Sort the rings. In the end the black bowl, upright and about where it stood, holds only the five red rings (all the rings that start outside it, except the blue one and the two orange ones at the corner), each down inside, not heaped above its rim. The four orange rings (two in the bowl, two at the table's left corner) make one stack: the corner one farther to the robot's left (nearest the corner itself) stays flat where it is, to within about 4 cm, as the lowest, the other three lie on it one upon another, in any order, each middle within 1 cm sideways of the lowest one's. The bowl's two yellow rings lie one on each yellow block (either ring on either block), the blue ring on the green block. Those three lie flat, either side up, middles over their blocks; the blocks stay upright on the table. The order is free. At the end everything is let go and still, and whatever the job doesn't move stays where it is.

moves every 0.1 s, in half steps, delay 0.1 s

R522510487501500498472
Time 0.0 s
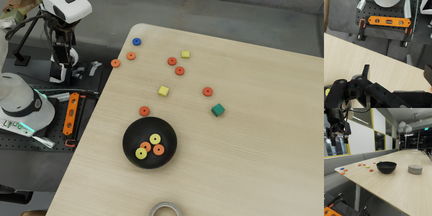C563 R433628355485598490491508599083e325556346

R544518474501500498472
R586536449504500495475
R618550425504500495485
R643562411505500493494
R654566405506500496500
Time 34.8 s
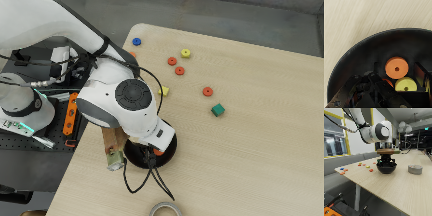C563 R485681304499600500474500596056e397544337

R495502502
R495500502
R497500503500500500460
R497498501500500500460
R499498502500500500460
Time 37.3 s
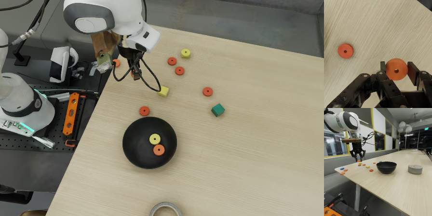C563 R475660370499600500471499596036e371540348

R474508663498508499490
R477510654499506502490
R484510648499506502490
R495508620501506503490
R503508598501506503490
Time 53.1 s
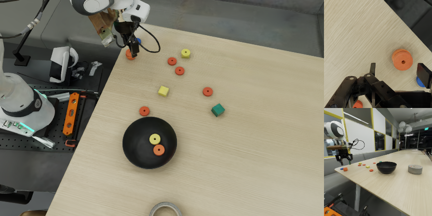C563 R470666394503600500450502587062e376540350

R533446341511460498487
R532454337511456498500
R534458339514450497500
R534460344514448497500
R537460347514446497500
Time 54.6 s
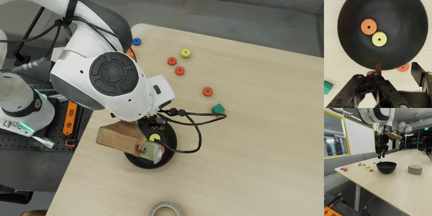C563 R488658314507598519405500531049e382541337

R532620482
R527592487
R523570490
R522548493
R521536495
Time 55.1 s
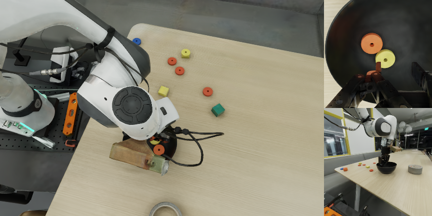C563 R490675312504598519405498530049e396543338

R520524497
R520518497
R519514496
R519512496
R519512496
R519512496
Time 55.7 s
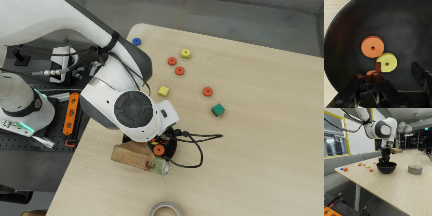C563 R490676312505598519405499530049e398544338

R516512498
R512508496
R510504495
R506500496
R503498497
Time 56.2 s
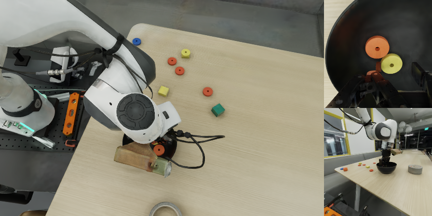C563 R492678311506598519404500529049e400545338

hold
R497496501
R497498503
R497498503
R497498503
R497498503
R497498503
R497498503
R497498503
R497498503
R497498503
R497498503
R497498503
R497498503
R501504503
R506512502
R506516502
R504522500
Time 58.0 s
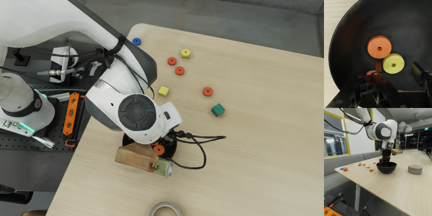C563 R493678312506598520405500530049e401545338

R503522497
R502520494
R503516493
R505514491
R505512491
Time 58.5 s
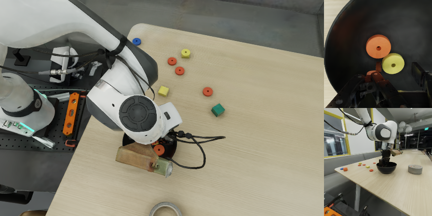C563 R492679312505598521405499530049e402545338

R505512491
R505512491
R507508492
R506506496
R505502498
R505498498
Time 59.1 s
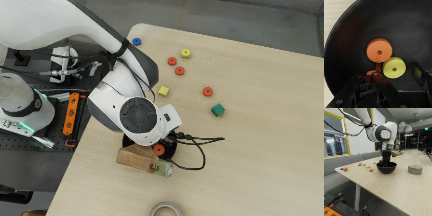C563 R492681312505598520404499529049e403546338

R504496500
R503496499
hold
hold
hold
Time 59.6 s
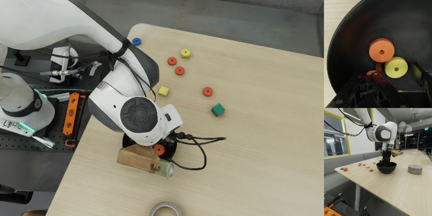C563 R493681311506598519404500529049e403546339

hold
R499500502500500500460
R499500502500500500460
R499500502500500500460
R499500502500500500463
R497500501500500500464
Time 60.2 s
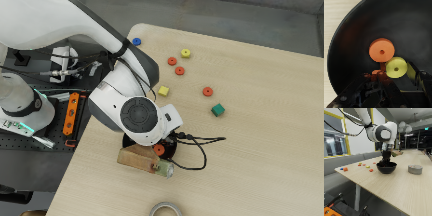C563 R493681311506598519404500529036e403546339

R497500501500500500464
R497476501
R497450501
R498404506499504502490
R495366509499508502490
R494360528499520502490
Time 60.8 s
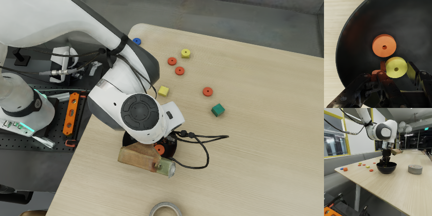C563 R495674312506598519405500530036e399545339

R491372546499528502490
R492418587497546503490
R495458620495558507490
R496496650495572509490
R501516661493580506490
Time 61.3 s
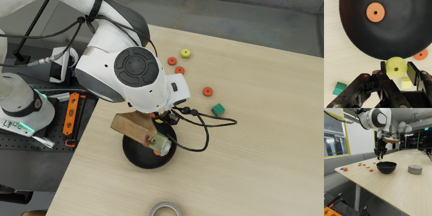C563 R498657328510598518417499556036e388541340

R504526658492580505490
R504526651492578503490
R502538617493562502490
R503554587494550500490
R503570544494532500490
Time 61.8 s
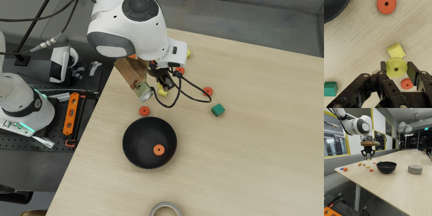C563 R500662357514598511448498585036e389541345

R501578515494518500490
R501570498494510500490
R500558494496506500490
R500542496
R499530497
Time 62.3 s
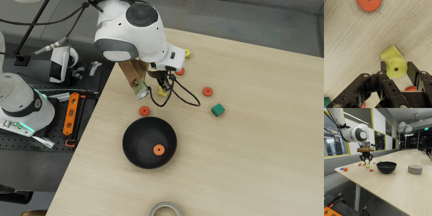C563 R501674359514599509454499589036e395543347

R498518499
R497510501
R497504501
hold
R497502501
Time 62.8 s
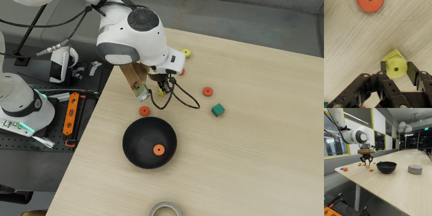C563 R501676359514599508454499589036e397544347

R495502502
R496502500
R498500499
hold
R500498496
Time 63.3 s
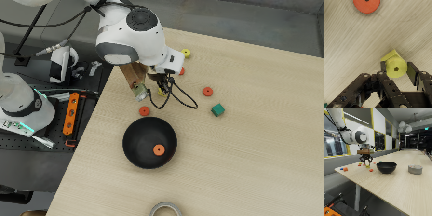C563 R500677360514599508455499589036e397544347

R500498496
hold
hold
hold
hold
R500498500498498499530
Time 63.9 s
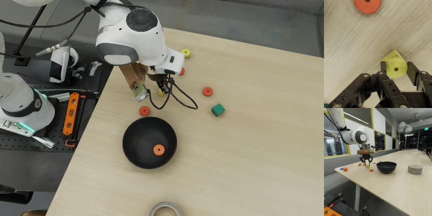C563 R500677359514599508455499589036e397544347

R500498500498498499530
R500498500498500499530
R500498500500500500523
R498472499500500500514
R499444497500500500505
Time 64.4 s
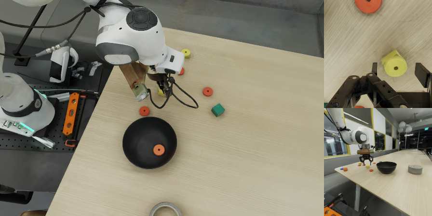C563 R501677359514599507455500589063e397543347

R495420479501508503500
R492404460500516506500
R486414413500534511490
R484428374499550513490
R480450340500566517493
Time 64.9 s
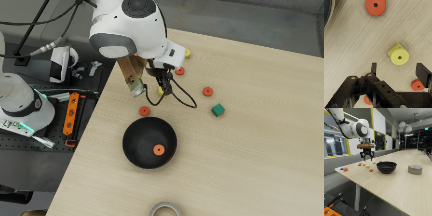C563 R500664353515599506464500593059e389541345

R481464326501574520500
R482470324500578522500
R485474327500578522500
R490488346499566519500
R496506366500554517500
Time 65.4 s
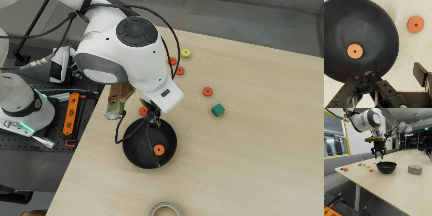C563 R495656317507600501515498599055e386541340

R501548402501538515500
R507584432499526513500
R510600463500514511500
R518604481500506506500
R518588492502504505500
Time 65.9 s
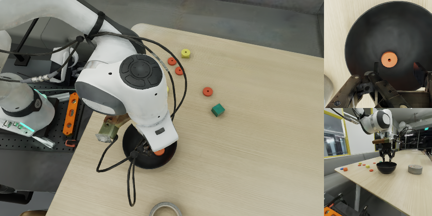C563 R493667303501600499531501595055e393543338

R516570498
R515550501
R515536501
R514524503
R514516503
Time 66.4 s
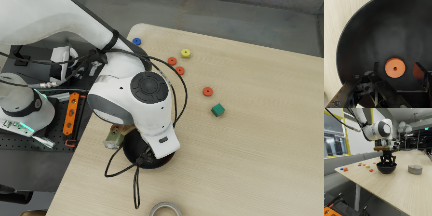C563 R494676302499600498532502595055e400545338

R513512505
R513510505
R511510504
R511510504
R512510502
R511508500
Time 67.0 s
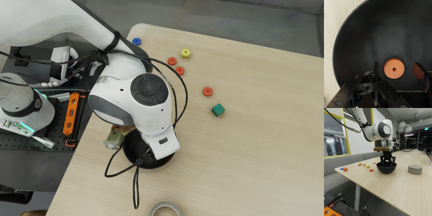C563 R494676303500600499533501594055e401545338

R510506497
R505502498
hold
hold
hold
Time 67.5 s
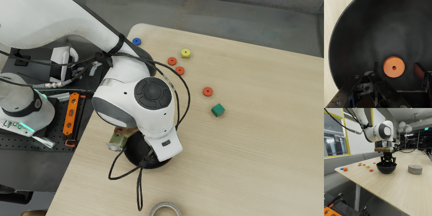C563 R496678303500600500533500595055e403546337

R497498501
R497498501
R497498501
R497498501
R497498501
R497498501
R497498501
R497498501
R497498501
R497498501
R497498501
R497498501
R498506499
R501516496
R501522496
R501528496
R501526496
R504522495
R506518496
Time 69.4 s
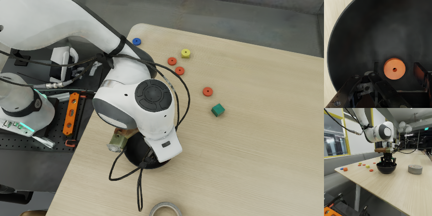C563 R495679303499600501533499595055e404546337

R506514496
R506512496
R506512496
R505512498
R503510499
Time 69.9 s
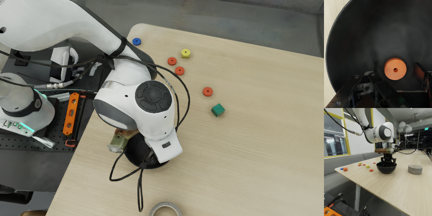C563 R496680302499600501533500595055e405547337

R503506499
hold
hold
hold
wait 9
R497498501500500500460
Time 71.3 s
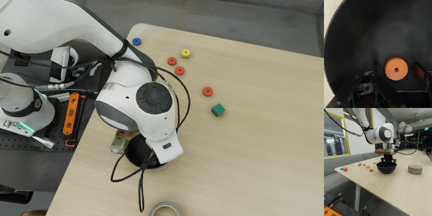C563 R496681302500600500533500595055e406547337

R497500501500500500460
R497500501500500500460
R497500501500500500460
R497500501500500500464
R497500501500500500464
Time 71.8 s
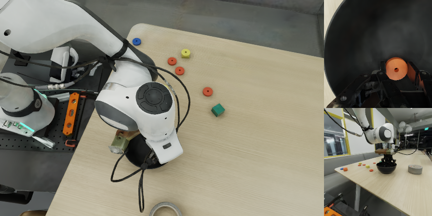C563 R496681302500600500533500595036e406547337

R497500501500500500464
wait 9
R497474501
R497446501
R495404509
R492368516499498502490
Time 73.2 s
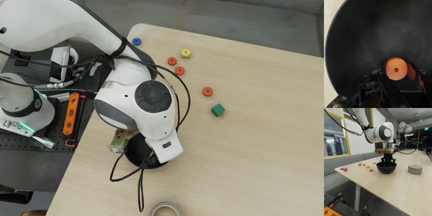C563 R496678303501600501533499595036e403546337

R484370541497494503490
R477384566497494503490
R463426608494490504490
R450462637493488506490
R441492655493486506490
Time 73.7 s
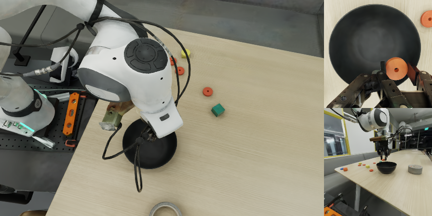C563 R494658315501600503527497596036e388542340

R436506662493484506490
R435510657494482504490
R439508654494482504490
R441506653495482502490
R445506655495482502490
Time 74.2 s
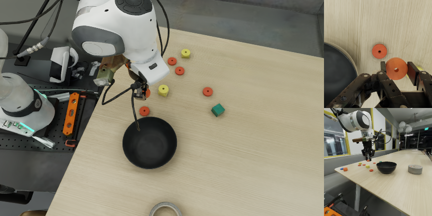C563 R483659347497600502513498599036e378540344

R448506658496482500490
R449508660497484501490
R452508666500486500490
R453510666500486500490
R460518656500490500490
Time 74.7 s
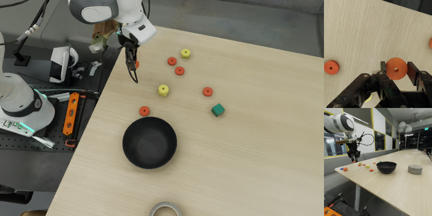C563 R471661381496600499497501600036e374540347

R465526647502492501490
R479544612
R490560582
R503564548
R510562530
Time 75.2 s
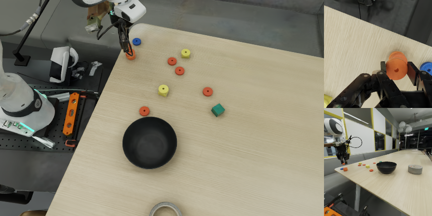C563 R465667400496600499491501600036e376540351

R512550520
R511540517
R511526515
R510516512
R510510512
